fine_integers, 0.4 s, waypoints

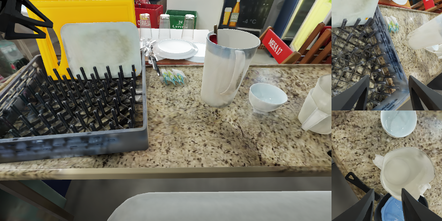R 374 -443 263, 33 24 -91, 87 -46 19, 35. L 486 351 304, 46 -65 -61, -30 -76 58, 50. Base. Camera 63 60 447, 71 -1 -71, -1 -100 1
37430,-44346,26323,-25782,-16133,-6523,3504,48577,35091,30409,23253,-1503,7328,5036,0,0,0

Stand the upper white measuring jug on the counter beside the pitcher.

36274,-46140,25278,-25782,-16133,-6523,3452,48546,35129,30365,23188,-1423,7307,5164,0,0,5
